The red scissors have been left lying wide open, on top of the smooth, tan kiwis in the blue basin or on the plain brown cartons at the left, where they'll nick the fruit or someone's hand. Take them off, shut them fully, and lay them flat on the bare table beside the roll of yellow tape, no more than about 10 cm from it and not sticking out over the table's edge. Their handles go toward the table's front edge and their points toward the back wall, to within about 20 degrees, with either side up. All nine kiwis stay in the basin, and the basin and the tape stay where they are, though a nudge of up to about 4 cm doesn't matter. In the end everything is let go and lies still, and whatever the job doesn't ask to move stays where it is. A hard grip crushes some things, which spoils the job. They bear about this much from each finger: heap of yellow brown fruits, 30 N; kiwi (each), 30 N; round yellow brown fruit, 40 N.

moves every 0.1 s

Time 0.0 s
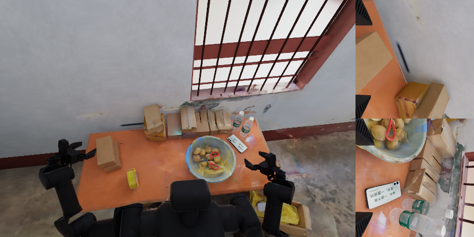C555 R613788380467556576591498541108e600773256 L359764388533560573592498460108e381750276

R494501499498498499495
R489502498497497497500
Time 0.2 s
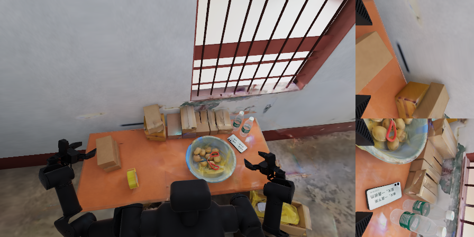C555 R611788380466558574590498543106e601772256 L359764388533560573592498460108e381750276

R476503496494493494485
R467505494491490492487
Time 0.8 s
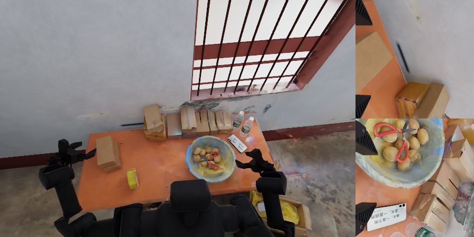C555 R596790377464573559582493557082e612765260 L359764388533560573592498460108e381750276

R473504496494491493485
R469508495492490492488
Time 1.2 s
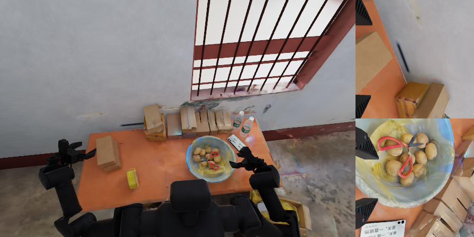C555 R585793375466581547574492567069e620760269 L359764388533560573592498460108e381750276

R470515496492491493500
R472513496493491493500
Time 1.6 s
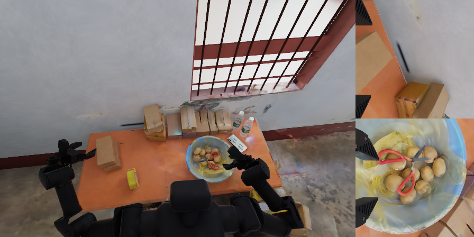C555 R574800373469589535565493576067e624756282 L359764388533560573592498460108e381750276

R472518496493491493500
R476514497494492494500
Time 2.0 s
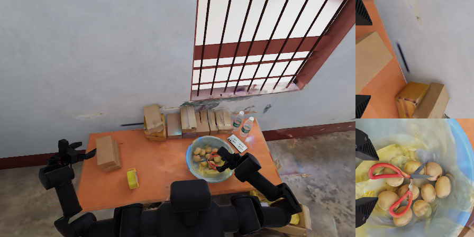C555 R564807370472593523555496584066e626750296 L359764388533560573592498460108e381750276

R491506501497497495500e509473530
R494503503498498496500e505479525
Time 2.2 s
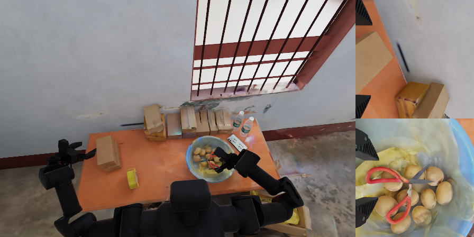C555 R562808370474594521554496584066e627747300 L359764388533560573592498460108e381750276

R496501503499498497500
R496503501
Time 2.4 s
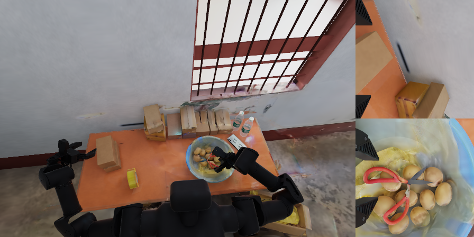C555 R561808370475595520552496585066e627745303 L359764388533560573592498460108e381750276

R496503500499499499500
R496504499498499499500e500493510
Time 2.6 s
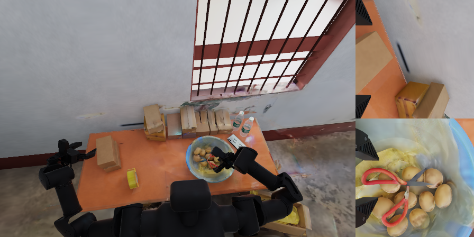C555 R560809370475595519552496586066e627745305 L359764388533560573592498460108e381750276

R496503500499498498500
R497503501499498498500
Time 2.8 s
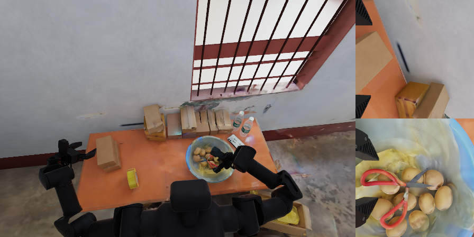C555 R559809370477596518550496586066e626744307 L359764388533560573592498460108e381750276

R497503500
hold
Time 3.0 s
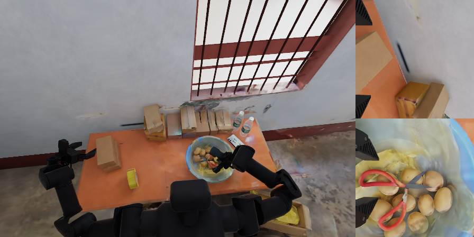C555 R559810370477596517550497587066e626744308 L359764388533560573592498460108e381750276

Re501495503
Re502494503
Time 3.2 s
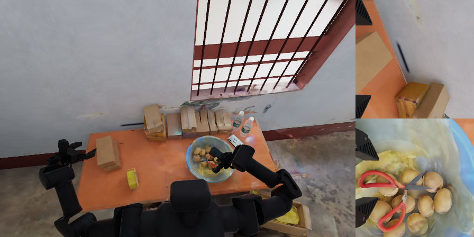C555 R559810370477596517550497587066e626743308 L359764388533560573592498460108e381750276

R502500501
hold
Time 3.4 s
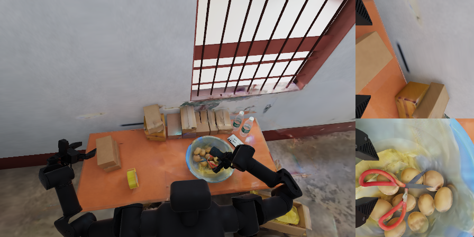C555 R559810370477596517550496587066e626743308 L359764388533560573592498460108e381750276

hold
hold
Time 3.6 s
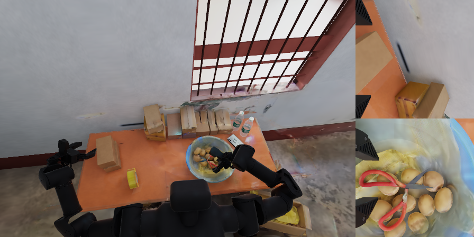C555 R559810370477596517550497587066e626743308 L359764388533560573592498460108e381750276

hold
hold
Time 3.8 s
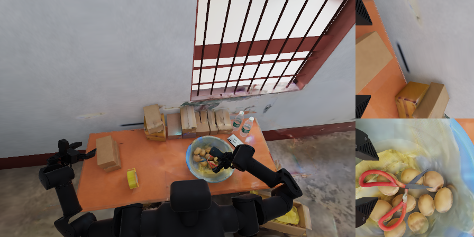C555 R559810370477596517550497587066e626742308 L359764388533560573592498460108e381750276

hold
hold
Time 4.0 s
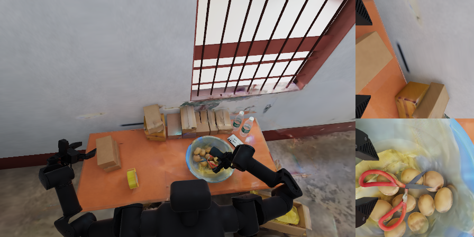C555 R559810370477596517550497587066e626742308 L359764388533560573592498460108e381750276

R496506502500500498493
R494511504499500496493
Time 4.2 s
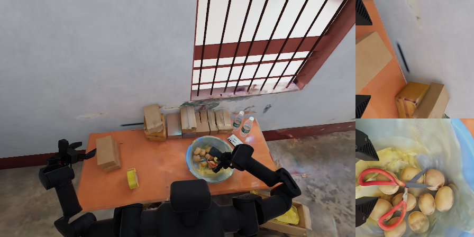C555 R558812370479596517550496586063e625743310 L359764388533560573592498460108e381750276

R493508502498500497491e495493517
R497506503500500498490
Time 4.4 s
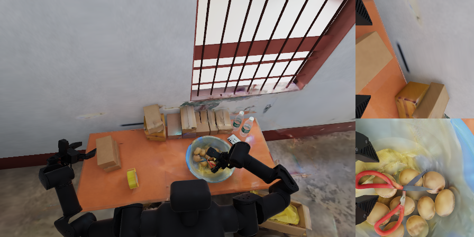C555 R557813370481597516550496587058e624742313 L359764388533560573592498460108e381750276

R500507504501500499492
R499509500499500499495
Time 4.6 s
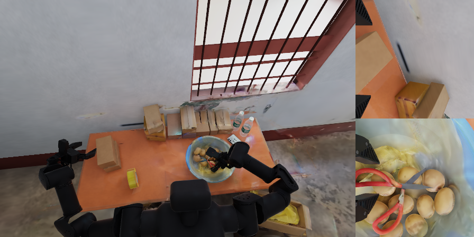C555 R557815371482597516550495586053e624742314 L359764388533560573592498460108e381750276

R499508499
R498505500e502490505
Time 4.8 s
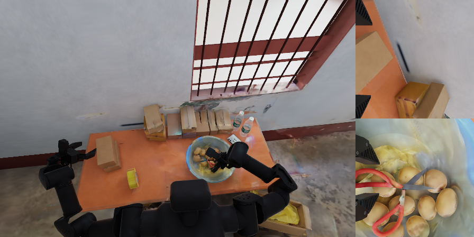C555 R556816371482597516550495587052e624742314 L359764388533560573592498460108e381750276

R499505500e504486505
R503505502
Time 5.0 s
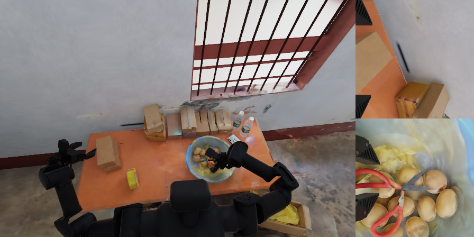C555 R556817371482597516550495586052e624739315 L359764388533560573592498460108e381750276

R501505500
R500504500
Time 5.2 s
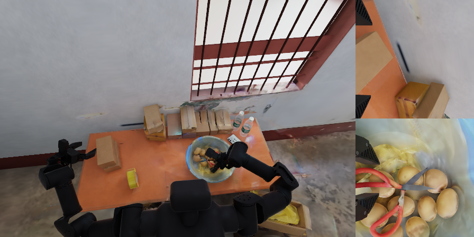C555 R557818371482597516550495586052e625739315 L359764388533560573592498460108e381750276

R500502499500500500493e503490503
R500502498500500500493e503488504
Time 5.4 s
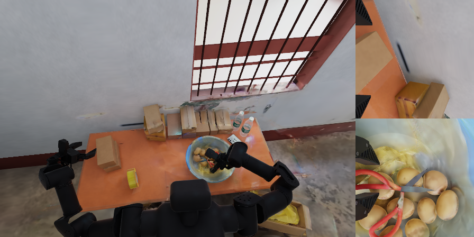C555 R556819371482597516550495586049e625737316 L359764388533560573592498460108e381750276

R503500501500500499486
R501500501500500499486
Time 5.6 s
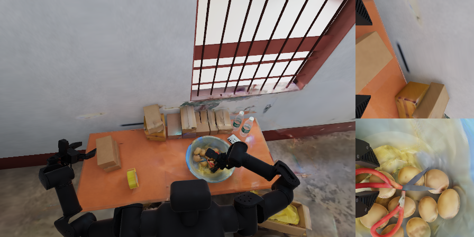C555 R557819371482597516550495586041e625736316 L359764388533560573592498460108e381750276

R499500500500500500486
R499500499500499500486e501496501
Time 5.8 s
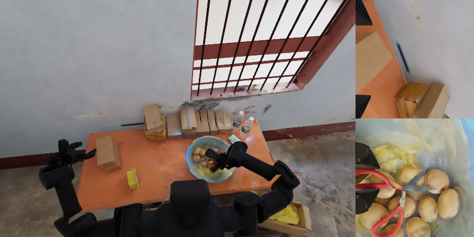C555 R557819371482597516550495586036e625736316 L359764388533560573592498460108e381750276

R500500500500499500486
R500500500500500500493
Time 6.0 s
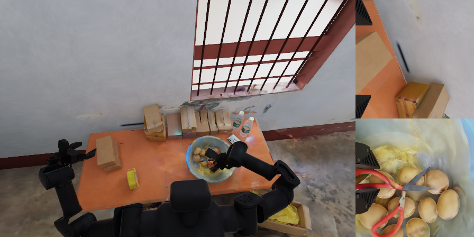C555 R557819371482597516550495587036e625735316 L359764388533560573592498460108e381750276

R500500500500500500493
R500500500500500500493
